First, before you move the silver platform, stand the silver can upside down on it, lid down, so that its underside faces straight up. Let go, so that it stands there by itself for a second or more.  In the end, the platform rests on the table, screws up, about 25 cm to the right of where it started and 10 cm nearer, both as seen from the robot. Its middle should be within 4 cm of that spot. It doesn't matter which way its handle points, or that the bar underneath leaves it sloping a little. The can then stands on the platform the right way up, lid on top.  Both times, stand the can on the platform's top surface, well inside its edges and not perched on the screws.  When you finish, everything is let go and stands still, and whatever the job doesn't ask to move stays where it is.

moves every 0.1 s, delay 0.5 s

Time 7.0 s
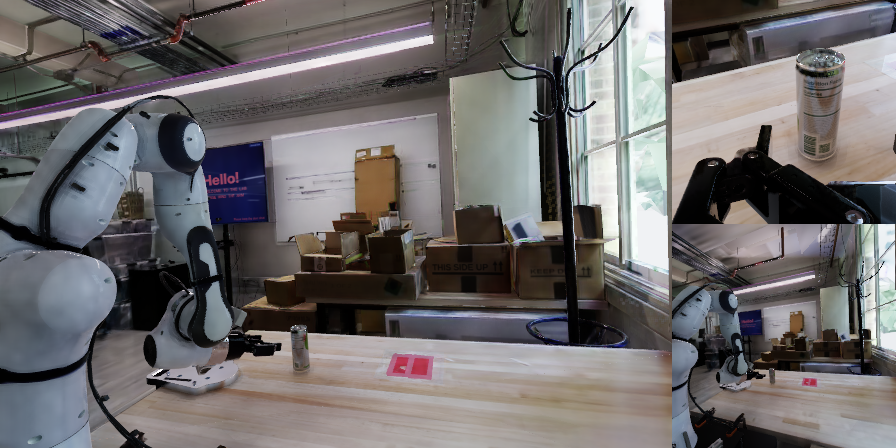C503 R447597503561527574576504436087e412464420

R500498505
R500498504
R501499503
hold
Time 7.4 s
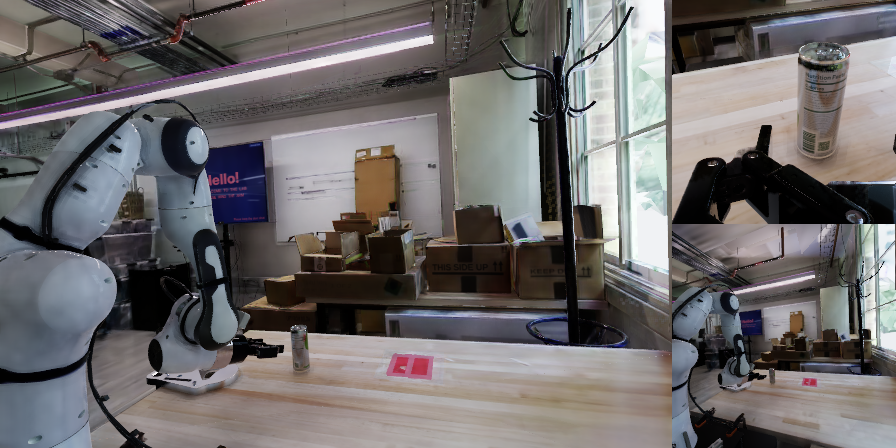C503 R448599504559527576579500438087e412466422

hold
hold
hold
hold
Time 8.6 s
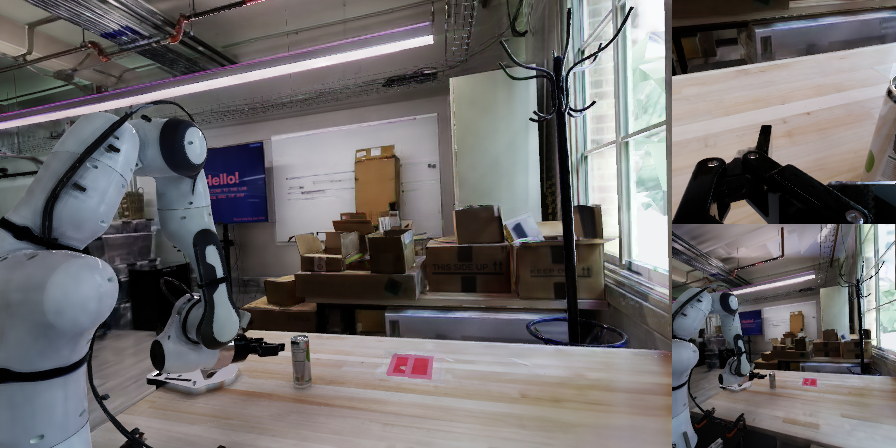C503 R448598505559526577580499439087e411466422

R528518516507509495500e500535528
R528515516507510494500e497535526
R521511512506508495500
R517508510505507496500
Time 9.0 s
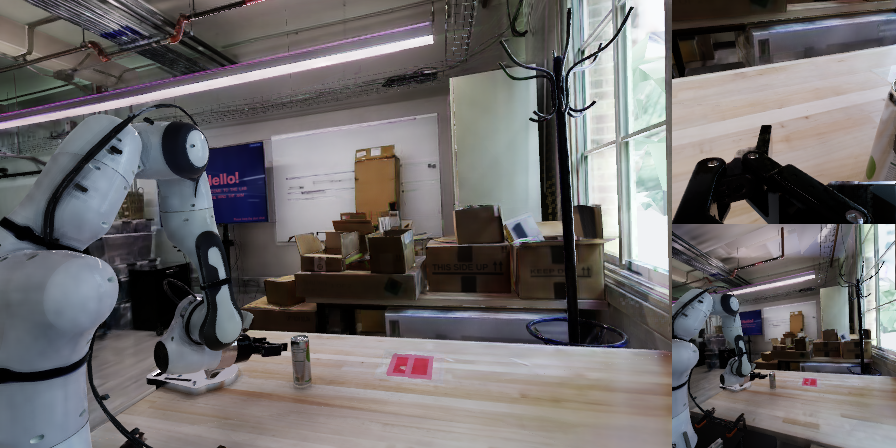C503 R451599507560524576579499438087e412469424

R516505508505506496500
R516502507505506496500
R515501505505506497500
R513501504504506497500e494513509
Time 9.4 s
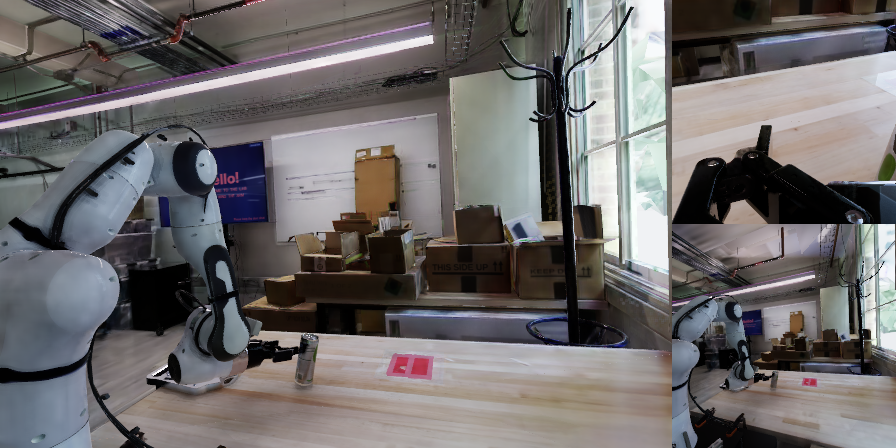C503 R459604512566518573575499434087e413477431

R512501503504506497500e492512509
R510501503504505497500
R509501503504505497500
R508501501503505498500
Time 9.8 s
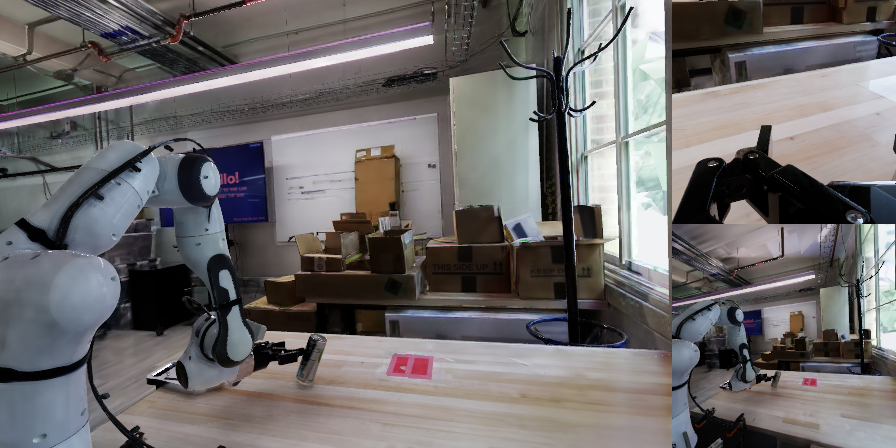C503 R463606516568513572572499431087e413482434

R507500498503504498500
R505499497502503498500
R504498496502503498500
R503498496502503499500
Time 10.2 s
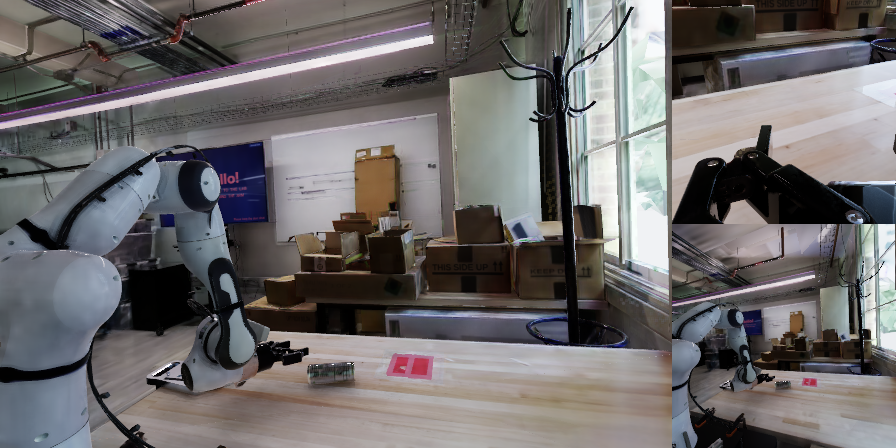C503 R465607518571511570570499429087e412485436

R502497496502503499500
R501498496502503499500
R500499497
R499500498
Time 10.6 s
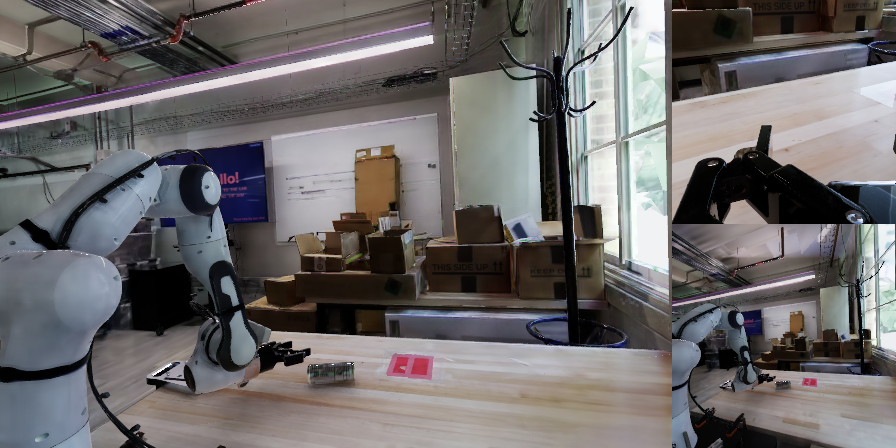C503 R467607519572509569570499428087e412487437

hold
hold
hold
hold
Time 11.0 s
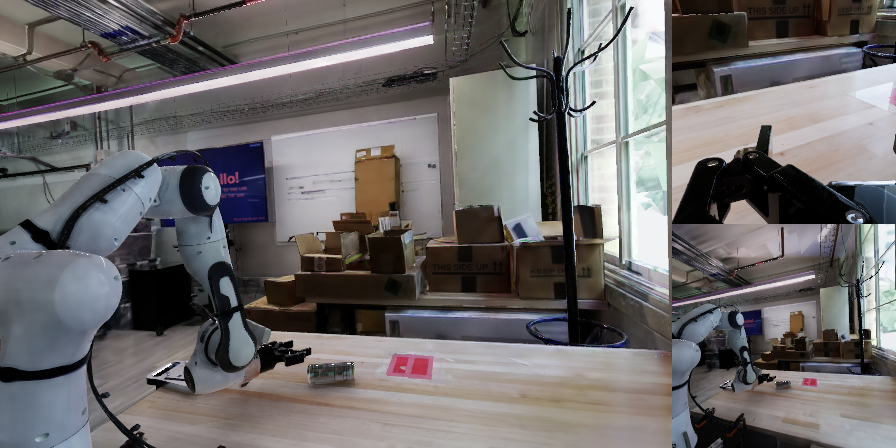C503 R468607518573508568568500427087e411487437

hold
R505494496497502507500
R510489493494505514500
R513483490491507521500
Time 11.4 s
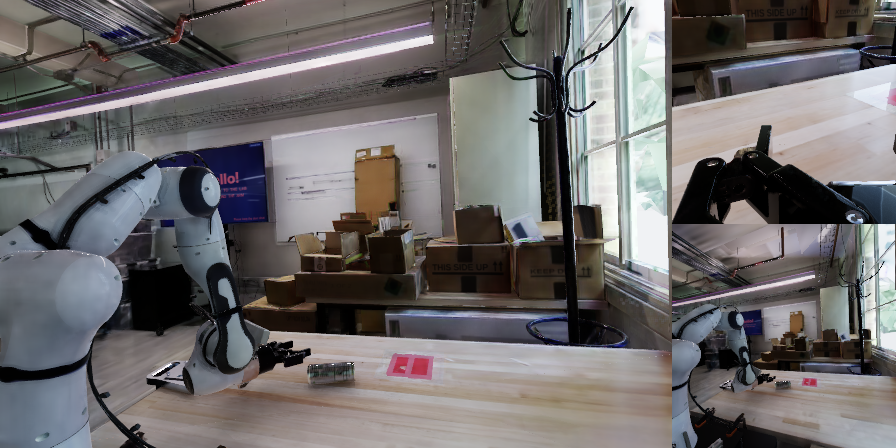C503 R467607518574507567567500426087e411487437

R515475489490509524500
R514470487489508525500
R512471484488508524500
R510475482488507524500
R509479482488507524500
R508482484488506524500
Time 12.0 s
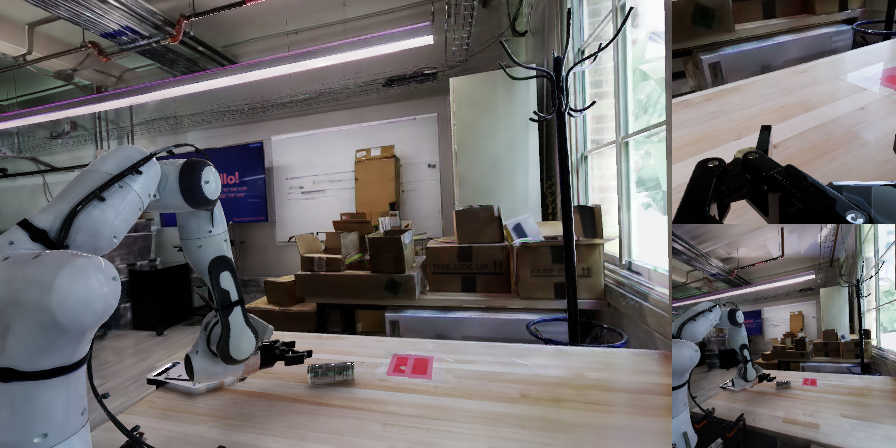C503 R470607517576519563563505422087e413483434

R508484486488505523500
R509485488489505523500
R510487488489505523500
R510489489490504524500
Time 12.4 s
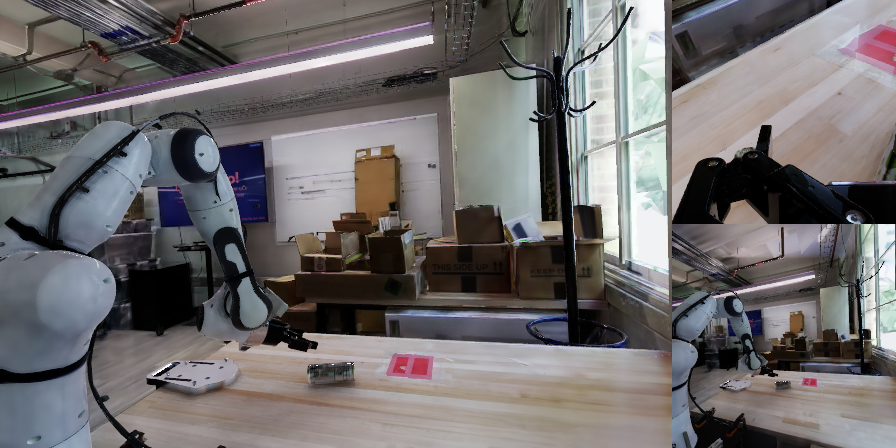C503 R475600514574544551551513415087e418471424

R510490490490504524500
R510491491491503523500
R510492490492503523500
R508493490492503524500
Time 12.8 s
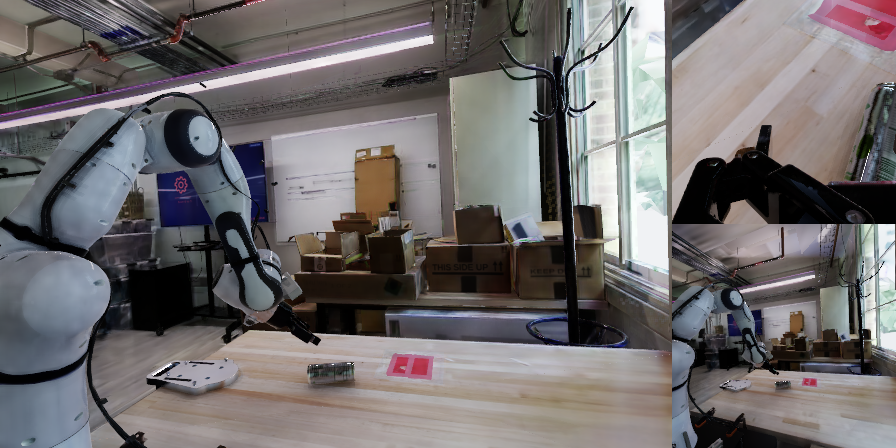C503 R478597509564566538538515409087e421465417

R507494488492503524500
R508496486491503523500
R509497488491503523500
R510499492492503521500
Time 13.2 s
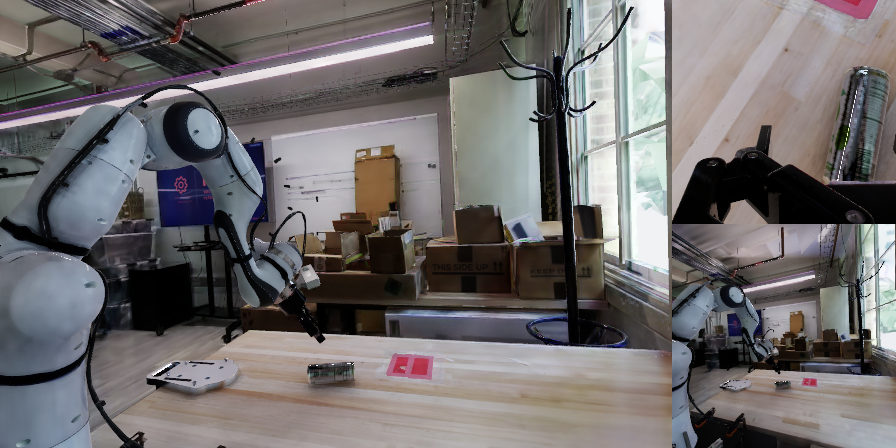C503 R483596506549584524525514404087e426464413

R511502497494502519500
R511504500496501516500
R510506502496501515500
R510505502496501514500
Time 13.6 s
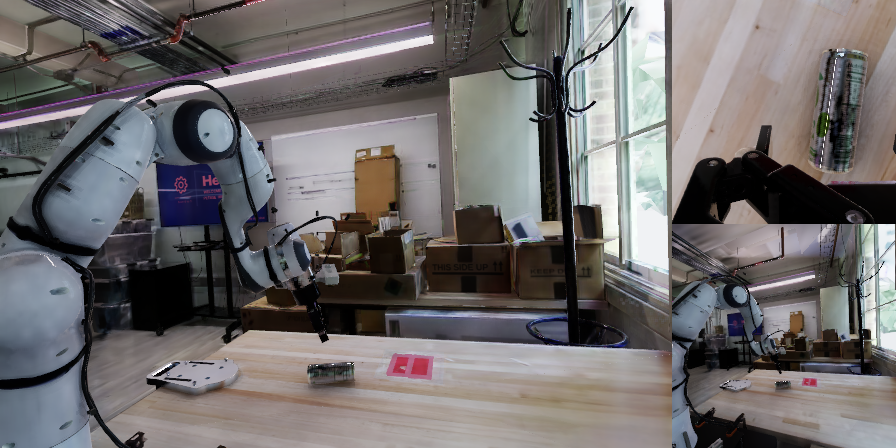C503 R485595501527595513512510401087e434464407

R510504502497501513500
R510503503498500512500
R509501504499499508500
R507500505500498504500
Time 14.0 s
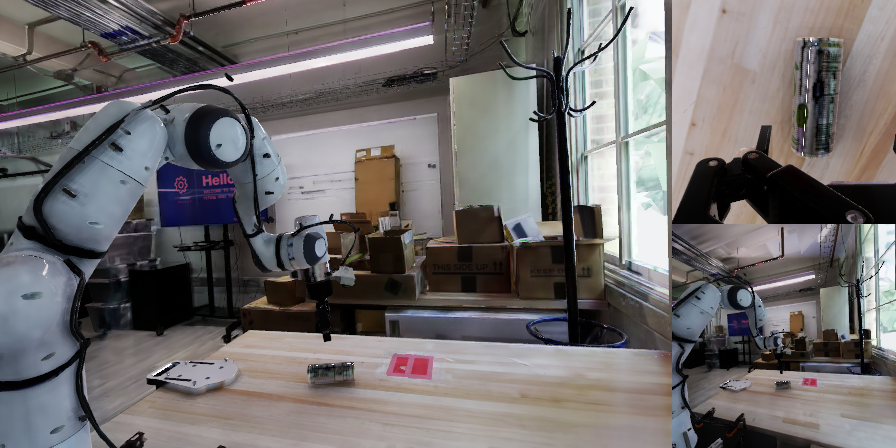C503 R487595498508600504504504400087e440467404

R505499505501497502500
R504499505501497501500
R504498503501497501500
R505498502501497500500
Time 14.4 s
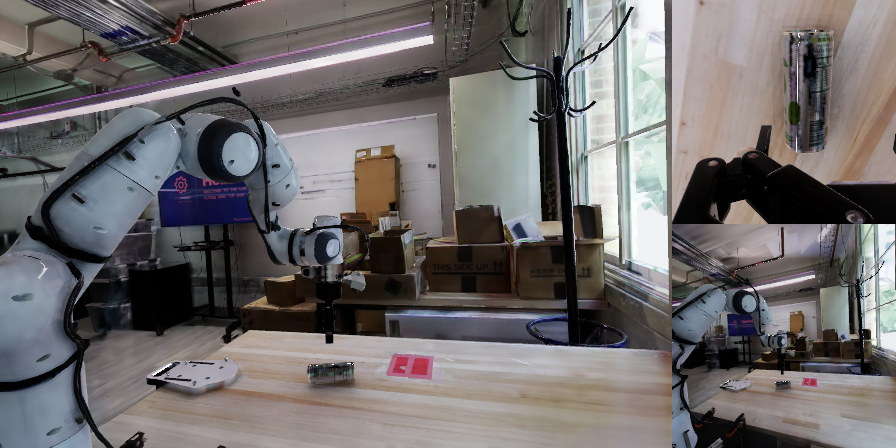C503 R489596496495600499500499400087e445471404

R504498502
R503499501
hold
hold
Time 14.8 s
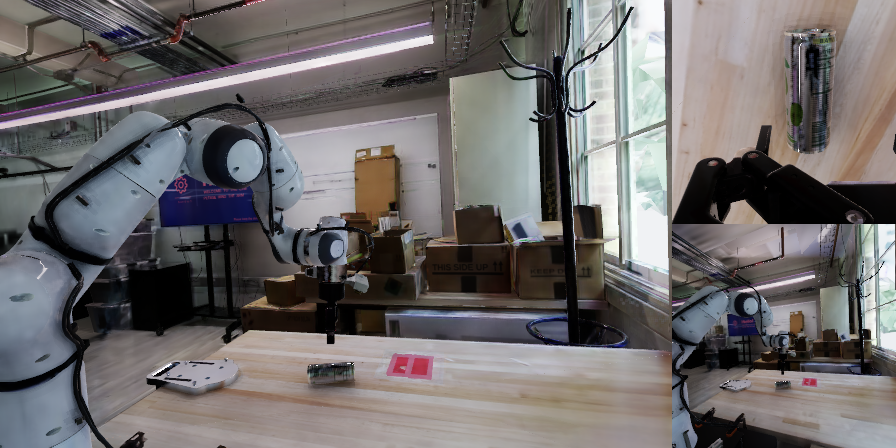C503 R489597497493600499499499400087e447473405

hold
hold
hold
hold
